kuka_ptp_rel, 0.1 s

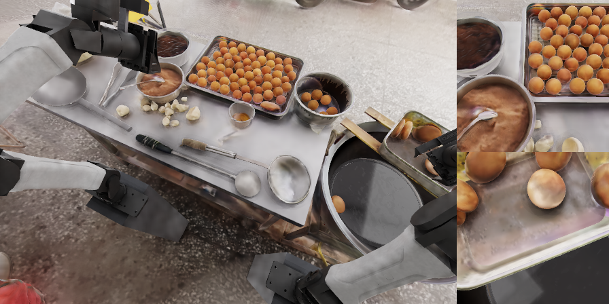R joints -25 124 101 -34 5 16, 464 -530 359, 46 -32 -83, -66 -75 -7, 74. L joints 1 71 71 -42 -1 0, 330 312 524, 74 2 -67, 3 -100 -1, 42. Camera -13 -90 946, 41 19 -89, 42 -91 0

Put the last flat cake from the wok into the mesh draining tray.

R: PTP_REL {A1 0.47, A2 0.62, A3 -2.57, A4 -1.35, A5 -0.89, A6 2.28}
L: GRIP(41.7)
